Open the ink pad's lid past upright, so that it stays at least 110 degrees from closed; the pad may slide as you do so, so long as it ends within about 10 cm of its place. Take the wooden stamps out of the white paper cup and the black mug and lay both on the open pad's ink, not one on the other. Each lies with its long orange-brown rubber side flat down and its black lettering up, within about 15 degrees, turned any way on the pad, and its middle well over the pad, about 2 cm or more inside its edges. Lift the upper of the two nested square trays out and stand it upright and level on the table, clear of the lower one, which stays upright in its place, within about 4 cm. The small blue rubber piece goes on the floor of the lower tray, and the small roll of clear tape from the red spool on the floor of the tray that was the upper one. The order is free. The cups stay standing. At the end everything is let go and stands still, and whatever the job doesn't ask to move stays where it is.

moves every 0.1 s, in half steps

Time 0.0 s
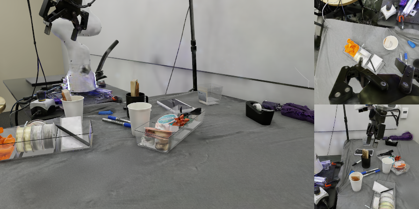C516 R417503450463593503561522577084e396406554

R527514496501490498479
R551526490503480499479
R575538487504472498482
R588546486504466498492
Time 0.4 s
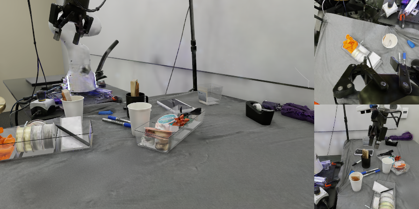C516 R424506450463593501554521582063e398406552

R590548482505466496500
R590546479505464496500
R589544477505466496500
R592540476505466496500
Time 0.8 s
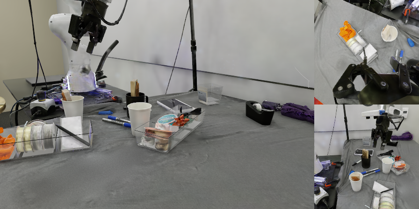C516 R436514449464593496539519590063e402407548

R593540474506466499500
R594540473506464499500
R594540473506464499500
R593542470506464499500
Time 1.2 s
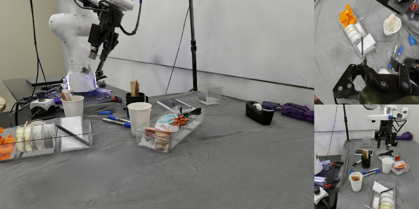C516 R449520447465593492522517596063e408409542

R593542470504466500500
R593542470504466500500
R594542468502464501500
R593542467502464501500
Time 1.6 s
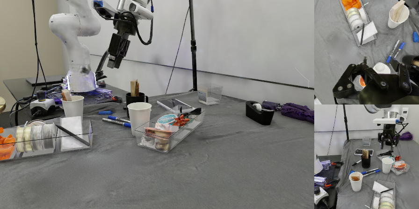C516 R462527446467594488506514599063e415412537

R591540466501464503500
R591540466502464504500
R592540464501462506500
R594542466501462506500
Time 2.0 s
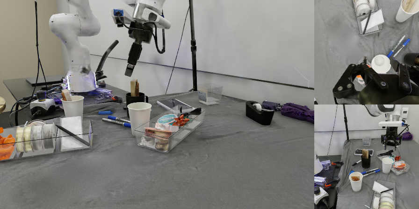C516 R475533444468594484489513599063e421417532

R596544467501464506500
R596544467501464506500
R597544465500464504500
R597544465500464504500
